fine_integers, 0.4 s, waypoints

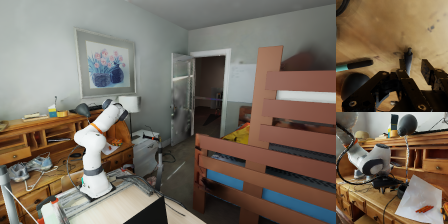R 534 -100 196, 22 36 -91, -86 51 0, 31. Camera -1081 362 971, 68 -70 -21, -72 -70 0
53424,-10049,19609,-13531,23888,2966,3064

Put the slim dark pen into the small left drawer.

53719,-10143,18999,-13498,23868,3011,3042
